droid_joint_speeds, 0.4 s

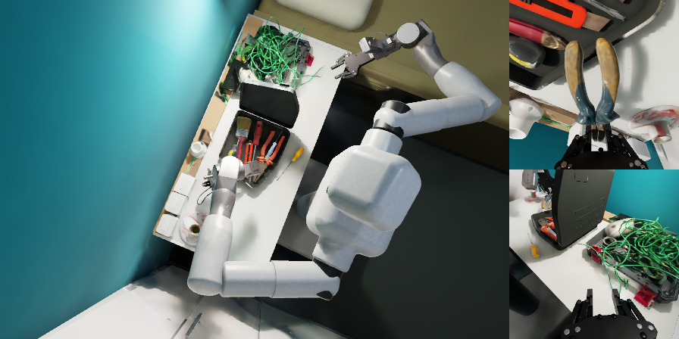R joints -77 36 61 -103 44 -14 71, 184 -434 137, 61 61 -50, 71 -71 0, 30. L joints -105 22 126 -102 -5 28 -63, 424 120 75, 23 20 -95, -66 75 0, 20. Camera 233 152 1397, 5 -11 -99, -90 -43 0

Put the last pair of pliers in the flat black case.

[0.00, 0.00, 0.00, 0.00, 0.00, 0.00, 0.00, 0.58, -0.10, -0.13, 0.08, -0.13, 0.40, -0.75, 0.25, 1.00]
